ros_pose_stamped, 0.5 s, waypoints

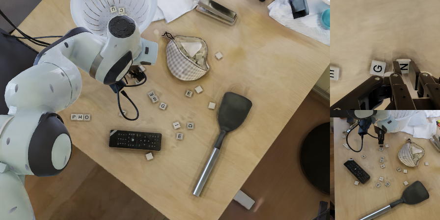R 622 -184 15, 0 0 -100, 78 63 0, 17. Camera 123 -298 1421, 26 0 -97, 0 -100 0
pose: {position: {x: 0.6224, y: -0.1842, z: 0.0152}, orientation: {x: -0.432, y: -0.902, z: 0.000, w: 0.003}}
gripper: {position: 0.0174}

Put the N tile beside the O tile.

pose: {position: {x: 0.6142, y: -0.1788, z: 0.0469}, orientation: {x: -0.446, y: -0.895, z: 0.000, w: 0.002}}
gripper: {position: 0.0000}
